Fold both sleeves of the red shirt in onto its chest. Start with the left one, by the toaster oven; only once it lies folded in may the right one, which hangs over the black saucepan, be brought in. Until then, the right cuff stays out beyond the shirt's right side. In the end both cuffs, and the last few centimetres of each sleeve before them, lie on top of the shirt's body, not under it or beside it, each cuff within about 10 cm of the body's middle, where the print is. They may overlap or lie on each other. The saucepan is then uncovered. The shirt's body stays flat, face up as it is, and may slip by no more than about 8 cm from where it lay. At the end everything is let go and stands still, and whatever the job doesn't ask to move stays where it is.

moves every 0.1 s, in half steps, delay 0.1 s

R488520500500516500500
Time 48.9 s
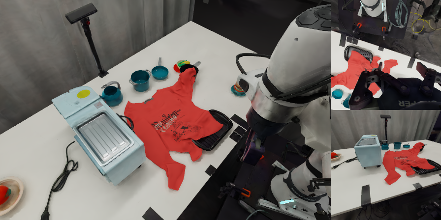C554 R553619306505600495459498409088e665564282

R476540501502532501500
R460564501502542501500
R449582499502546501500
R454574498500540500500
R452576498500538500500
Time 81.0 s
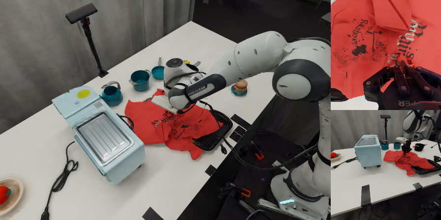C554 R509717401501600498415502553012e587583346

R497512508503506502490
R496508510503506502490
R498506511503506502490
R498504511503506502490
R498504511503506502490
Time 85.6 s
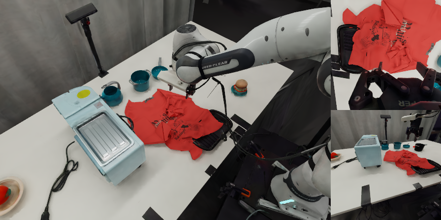C554 R516680404500600500417500555088e601567333

hold
hold
hold
hold
hold
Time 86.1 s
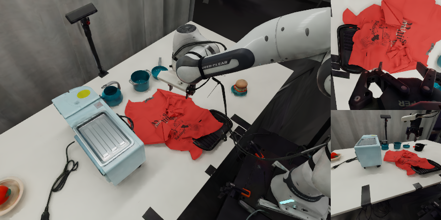C554 R516680404500600500417500555088e601567333

done
